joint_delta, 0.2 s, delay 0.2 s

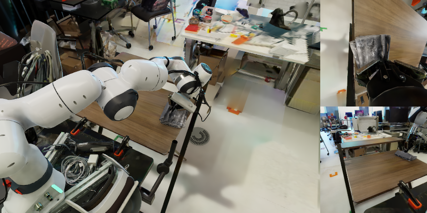R joints -29 76 13 -49 7 107 -37, 681 -191 56, -12 42 -90, -13 89 43, 9. Camera -90 -563 946, 60 35 -71, 50 -87 -1

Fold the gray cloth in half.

R494494510502514505484491
